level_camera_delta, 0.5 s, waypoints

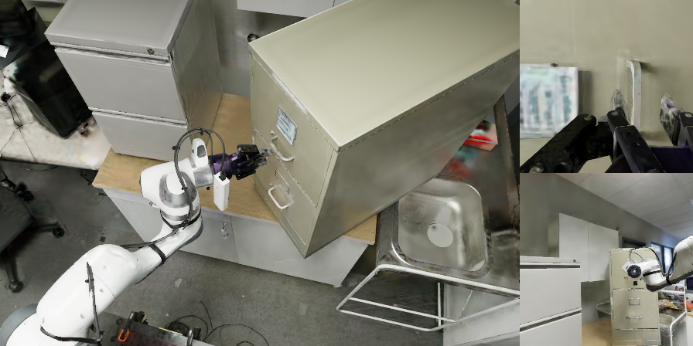R 18 878 572, 93 14 35, -12 99 -6, 38. Camera 1420, 0 86 51, 100 0 0

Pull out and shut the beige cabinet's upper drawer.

R537508520501498501499
